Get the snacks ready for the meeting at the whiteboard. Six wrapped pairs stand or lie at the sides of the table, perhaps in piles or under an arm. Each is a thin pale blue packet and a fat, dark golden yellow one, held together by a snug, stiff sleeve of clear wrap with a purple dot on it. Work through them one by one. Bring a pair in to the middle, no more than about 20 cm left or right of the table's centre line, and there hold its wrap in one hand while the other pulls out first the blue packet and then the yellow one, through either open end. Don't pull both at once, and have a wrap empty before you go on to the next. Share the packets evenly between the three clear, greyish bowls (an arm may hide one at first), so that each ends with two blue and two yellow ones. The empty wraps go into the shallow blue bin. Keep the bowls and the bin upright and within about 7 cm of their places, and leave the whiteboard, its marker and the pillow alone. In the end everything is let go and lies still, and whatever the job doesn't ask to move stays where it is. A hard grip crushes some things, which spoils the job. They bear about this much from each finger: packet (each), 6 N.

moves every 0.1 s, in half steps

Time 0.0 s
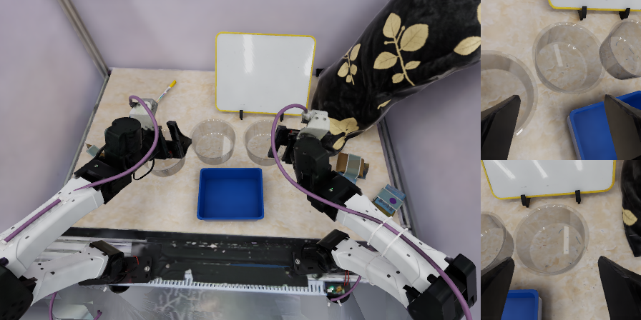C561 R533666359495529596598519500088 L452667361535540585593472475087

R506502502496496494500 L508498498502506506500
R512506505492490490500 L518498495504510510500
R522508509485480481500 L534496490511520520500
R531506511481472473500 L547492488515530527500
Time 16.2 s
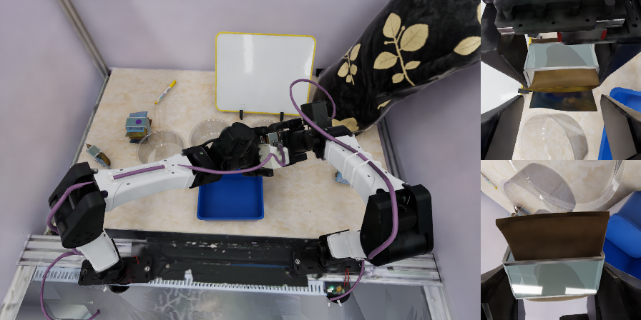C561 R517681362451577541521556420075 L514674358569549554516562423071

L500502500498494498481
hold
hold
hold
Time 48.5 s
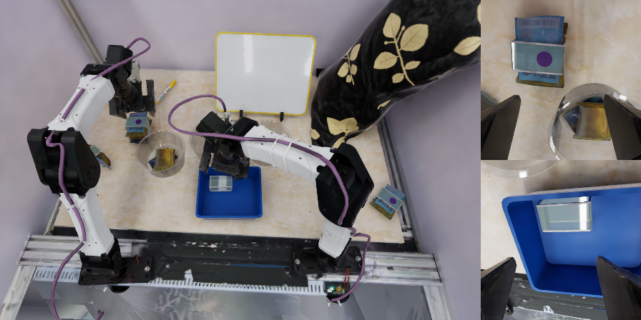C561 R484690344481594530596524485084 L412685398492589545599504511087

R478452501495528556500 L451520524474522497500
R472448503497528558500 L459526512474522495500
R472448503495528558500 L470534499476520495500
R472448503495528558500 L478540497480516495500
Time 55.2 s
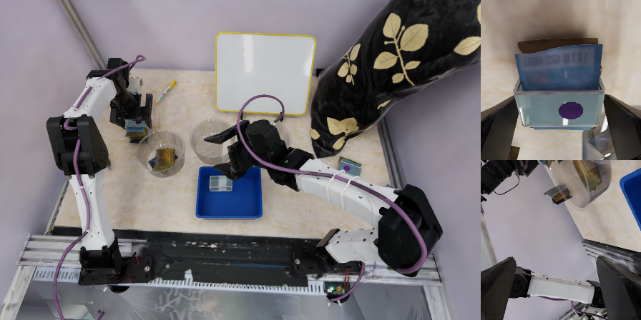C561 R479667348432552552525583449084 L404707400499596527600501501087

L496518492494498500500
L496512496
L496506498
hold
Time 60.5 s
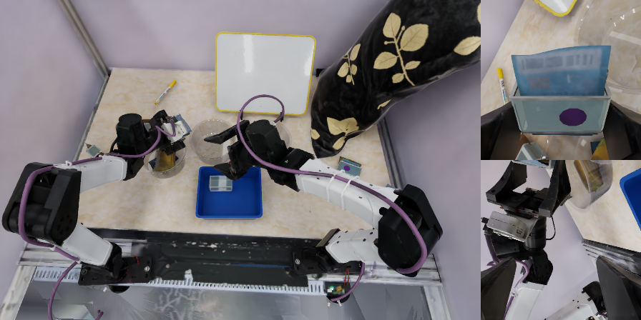C561 R479667348432552552525583449084 L448689385563530571546559434074

L577430430572556505490
R500506510 L573430430568554503490
R501512520 L567430435566550503490
R501516528 L559428443560544501490
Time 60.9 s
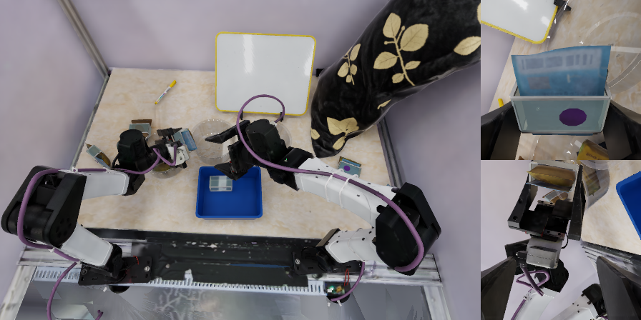C561 R479669350434554552525581448084 L455691375576523561531570436074

R499514530 L554428449556538499490
R495504530504496504500 L548430458548530496490
R493500530506496504500 L542432464542526496490
R481500531508496504500 L535436472536520494490
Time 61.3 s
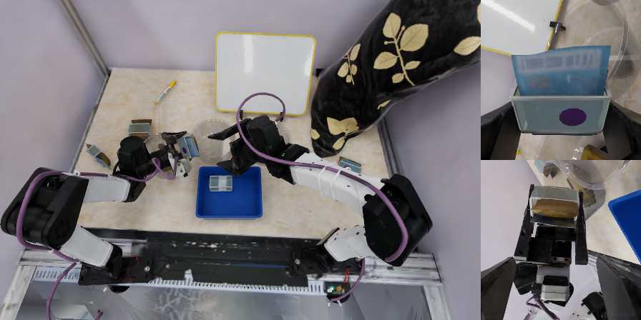C561 R480673355435556552526580445084 L459689370581518555523577440074

R469502527508494506500 L527438481532516494490
R471498519508494506500 L523442485530514493490
R471496517508494506500 L521446487528512493490
R473492513508496506500 L521446487528512493490
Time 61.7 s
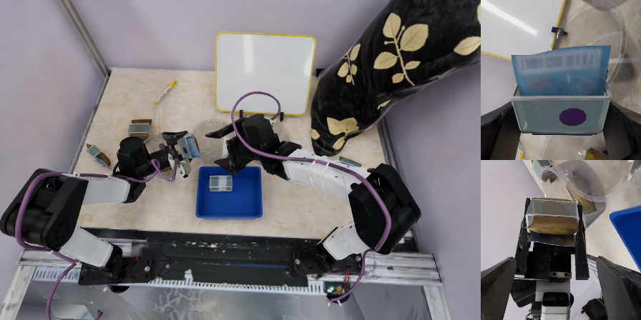C561 R478676358435557551526579445084 L460688370582517555523578442074

R471490515508496506500 L521448487526512495490
R473492513508496506500 L520452489524510495490
R475494511508496506500 L514454493522508495490
R474492509508496506500 L506466500516504495490
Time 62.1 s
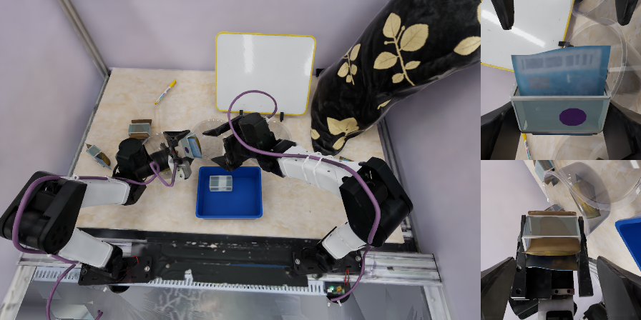C561 R475678361435556552526580446084 L462683368585511551521582447074

R474492507506498506500 L500482502510500498490
R472490507506498504500 L498492504
R476488503506498504500 L496500504
R482486501506498504500 L496502504
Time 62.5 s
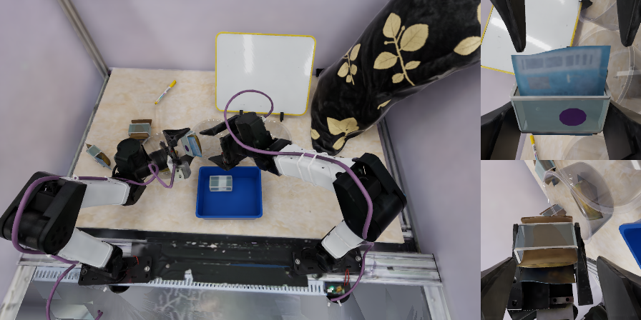C561 R473679362434556551526580446084 L463681368586508551522584450074

R488486499506498504500 L496504502
R488488499506498504500 L496506502
R490488498506498504500 L496504502
R490488498506498504500 L496504502
R490490498504498504500 L498504502
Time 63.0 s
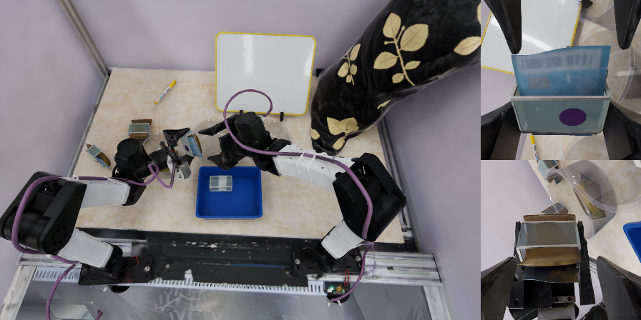C561 R472678362433554551525581447084 L463681368586508551522584450074

R494494500 L498504502
R498496500 L498504502
L498504502
L498504500
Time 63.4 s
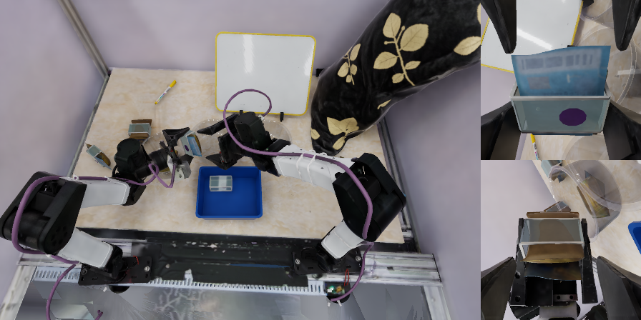C561 R472677362433553552525582449084 L462681368585508552522584450074

L500504500
L500504500
hold
hold
hold
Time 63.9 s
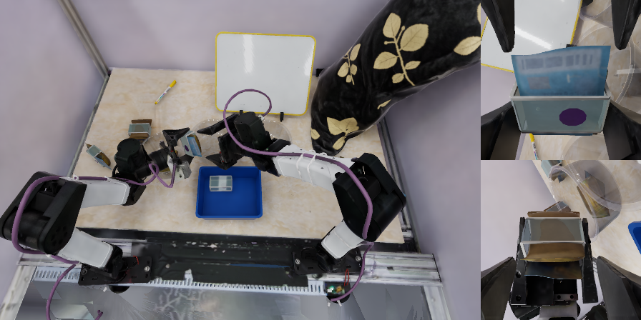C561 R472677362433553552525582449084 L462681368585509552522584450074

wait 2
R496502500
R492500502
R484500499498502498500
R478498495
R482498493
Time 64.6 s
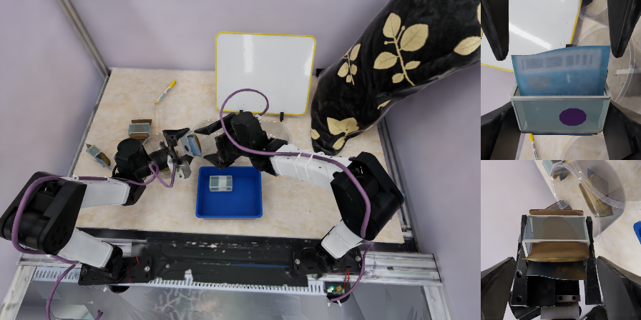C561 R469676361432552552525583450084 L462681368585509552522584450074

R486502493
R490506494496504498500
R490506492494506498500
R490506492494504498500
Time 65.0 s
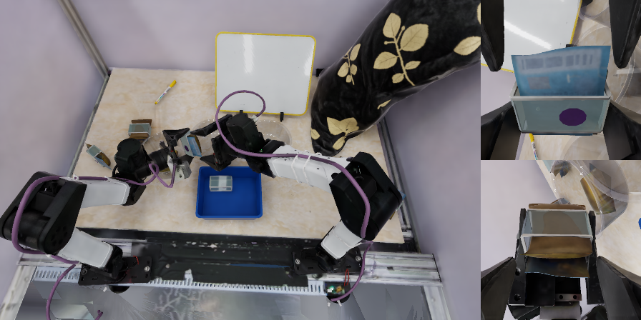C561 R467676360432552552525583450084 L462681368585509552522584450074

R490502492494504498500
R492502492494504498500
R496506494494504496500
R498508496494504496500
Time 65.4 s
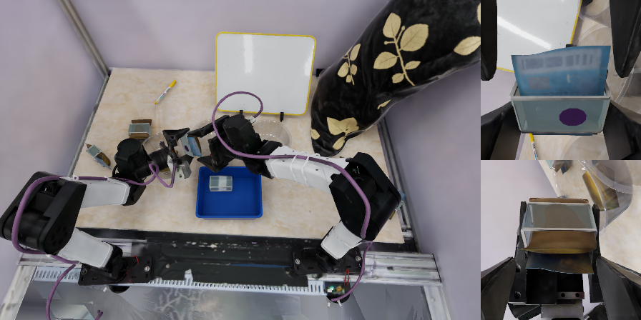C561 R465675359432552552525583450084 L462681368585509552522584450074

R502508498494504496500
R502508500496504496500
R502510500494504498500
R502510498494504498500
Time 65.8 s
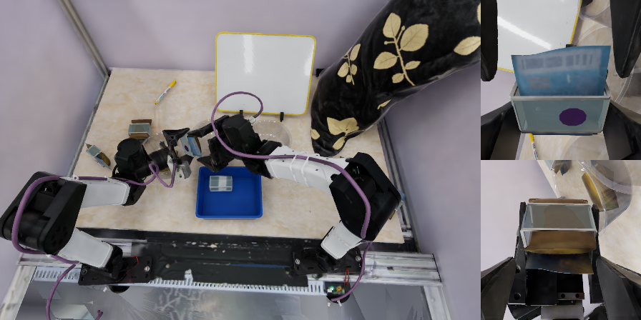C561 R465675359433552552525582449084 L462681368585509552522584450074

R502508498
R502506498
hold
hold
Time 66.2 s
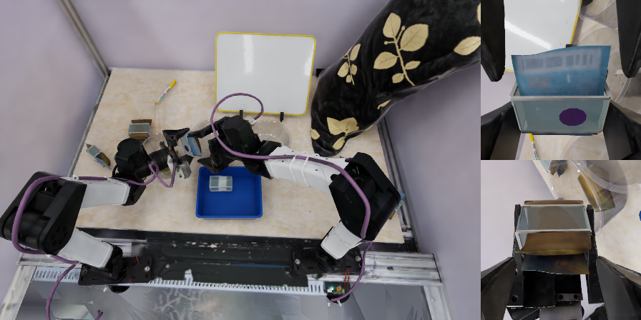C561 R465676358434554552525581447084 L462681368585509552522584450074

hold
hold
hold
R500498502502498500477
R500498502502498500476
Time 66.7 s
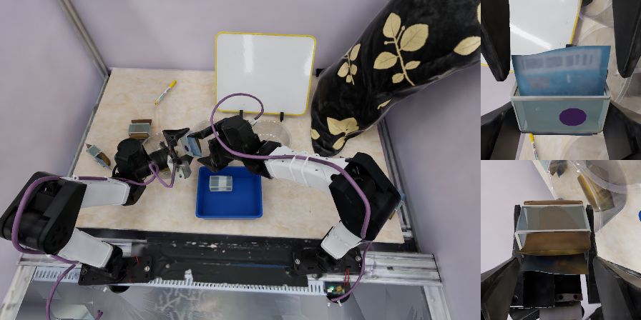C561 R465676359434554552525581447070 L462681368585509552522584450074

R500498500502498500483
R500498500
hold
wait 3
R504496498
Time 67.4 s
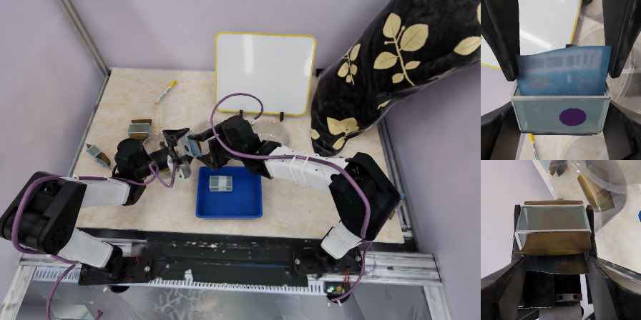C561 R465676359434554552525581447063 L462681368585509552522584450074

R506494496
R512490493
R516486489
R521484487
R525480483
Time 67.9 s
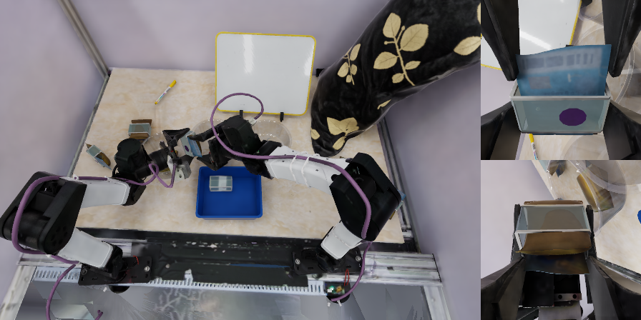C561 R466676358434554552526581447063 L462681368585509552522584450074

R527478479
R529478477 L496502502
R529478475 L496504504
R529478477 L496504504
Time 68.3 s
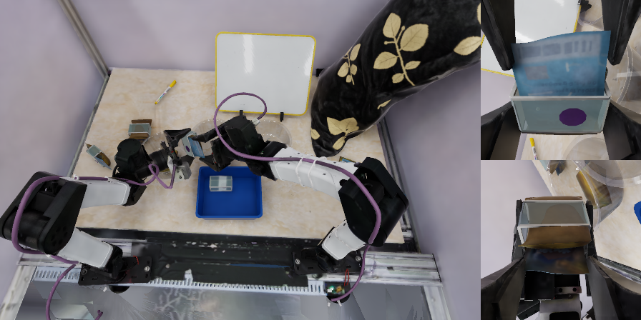C561 R468674356435555552526581448063 L463680367586508550521584450074

R527478475 L496504504
R527478475 L494504504
R531476471 L494504504
R533476470 L494504504
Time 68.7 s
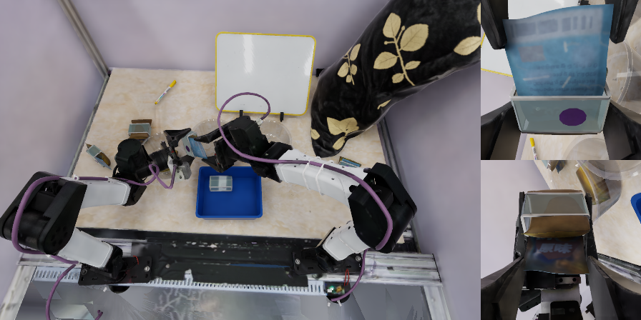C561 R470671354435555552526581448063 L463680367586508550521584450074

R535474468 L496504502
R537478468 L496504502
R537482470
R537484472
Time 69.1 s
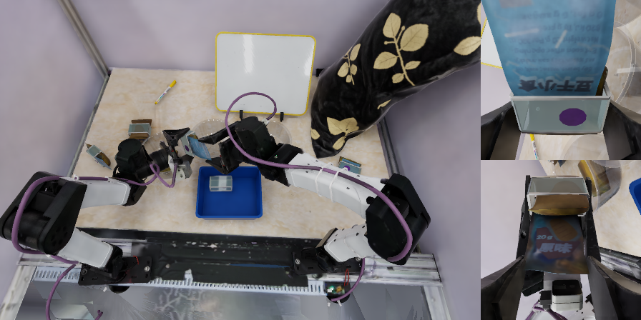C561 R474668351434554552526582449063 L462681368585509553522584450074

R529492479 L504498496
R521498485 L504498496
R515510487 L504496496
R514518489494500496500 L504494498
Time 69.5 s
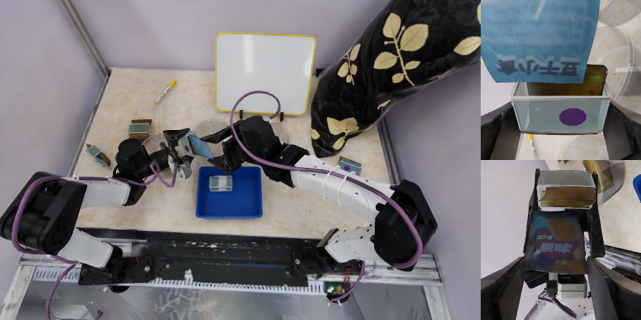C561 R476664350433552553525583450063 L462682368585510553522583449074

R514518489 L504494498
R514516489 L502494498
R512512491 L502496498
R508504494 L502496500
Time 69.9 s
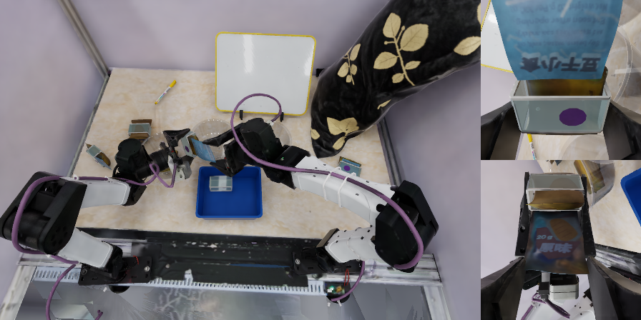C561 R477667349434555552526581448063 L463682368585509552522583449074

R504496498 L502496500
L500496500
L500496502
L500496502
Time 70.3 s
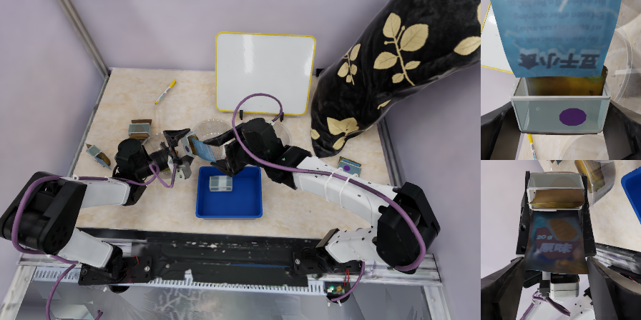C561 R477666349434554552526581448063 L463682368585509551522583449074

hold
hold
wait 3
R510500502502502494500 L494502504494496496490
R520498505503502488500 L490502508486494493490
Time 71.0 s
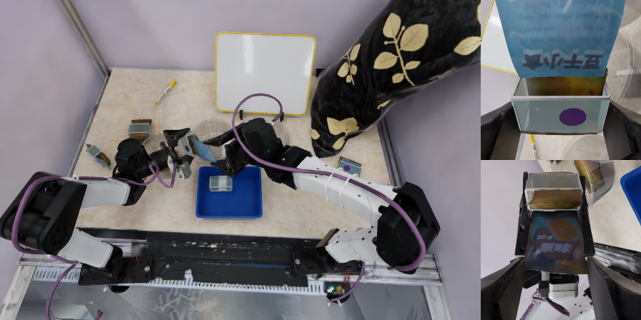C561 R478667348434555551527581447063 L462681368585508552522583450074

R535504516507500474500 L488500511473488485490
R543504528510500461500 L488494511463482478490
R548500538514498451500 L490492508455480474490
R548500544516498447500 L490488506451476470490
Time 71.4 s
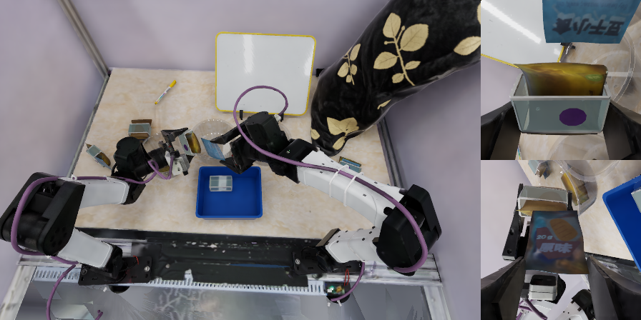C561 R484666351442562553538578450063 L461681369583509555532573440074

R554518543513496441500 L492482504448474468490
R562534541511498435500 L492484504448472468490
R570536539509498434500 L494488500446472468490
R572530539511498435500 L496492498446472466490
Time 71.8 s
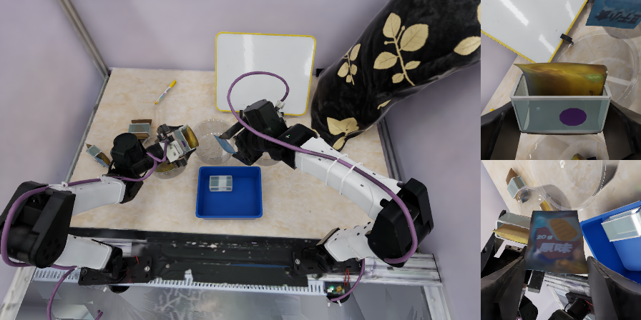C561 R490669356457571555555569453063 L459679370578510562546557432074

R576526540511498435500 L500494496444474467490
R576526542511498435500 L502494494446474466490
R576530544511498435500 L502492496448474466490
R576532544511498435500 L502492494448472466490
